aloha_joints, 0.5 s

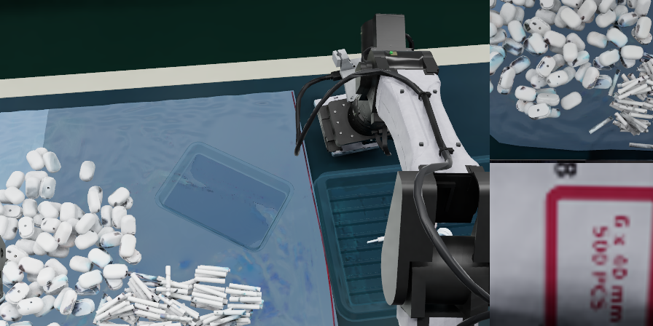R joints -6 145 124 -51 -4 -14, 556 -227 14, 30 4 -95, 14 -99 0, 75. L joints 13 78 99 -85 6 11, 274 229 312, 45 0 -90, 0 -100 0, 94. Camera 55 -13 805, 51 -5 -86, -9 -100 0
[0.229, 1.354, 1.724, -1.481, 0.109, 0.199, 1.00, -0.107, 2.536, 2.162, -0.898, -0.074, -0.243, 0.80]

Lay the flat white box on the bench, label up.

[0.229, 1.354, 1.724, -1.481, 0.109, 0.199, 1.00, -0.104, 2.542, 2.180, -0.925, -0.083, -0.246, 0.94]
